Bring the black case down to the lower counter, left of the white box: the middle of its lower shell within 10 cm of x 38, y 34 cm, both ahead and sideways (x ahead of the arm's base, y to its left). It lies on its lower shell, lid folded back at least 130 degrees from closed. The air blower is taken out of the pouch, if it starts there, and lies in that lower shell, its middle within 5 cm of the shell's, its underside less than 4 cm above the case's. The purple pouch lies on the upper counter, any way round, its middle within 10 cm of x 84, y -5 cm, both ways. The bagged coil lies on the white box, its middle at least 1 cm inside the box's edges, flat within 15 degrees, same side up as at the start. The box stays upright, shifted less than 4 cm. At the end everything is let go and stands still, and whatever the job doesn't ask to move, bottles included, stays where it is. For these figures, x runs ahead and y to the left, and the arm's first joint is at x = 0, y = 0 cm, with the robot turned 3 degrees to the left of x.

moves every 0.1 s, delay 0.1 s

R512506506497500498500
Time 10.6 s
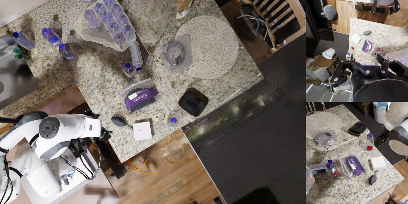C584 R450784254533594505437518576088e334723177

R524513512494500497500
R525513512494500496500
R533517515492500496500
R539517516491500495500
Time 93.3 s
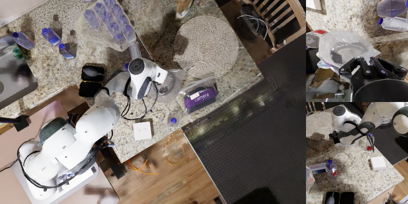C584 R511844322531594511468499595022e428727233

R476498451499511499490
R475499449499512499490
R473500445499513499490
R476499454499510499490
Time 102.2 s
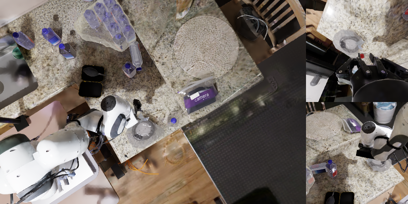C584 R484848268533594491525500597041e400708219

hold
hold
hold
hold
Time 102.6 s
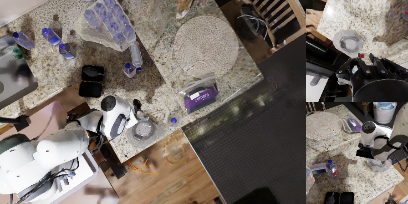C584 R484848268533594491525500597041e400708219

done
